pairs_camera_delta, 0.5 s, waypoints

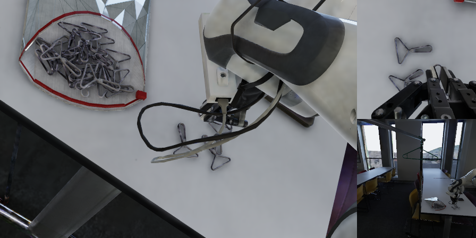R 49 -12 882, -47 42 77, -7 -89 45, 12. Camera 696, 47 -44 -76

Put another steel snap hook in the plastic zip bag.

position x=+27 y=-41 z=-14 rotation rx=-1.0 ry=-0.4 rz=-0.7 grip=-12
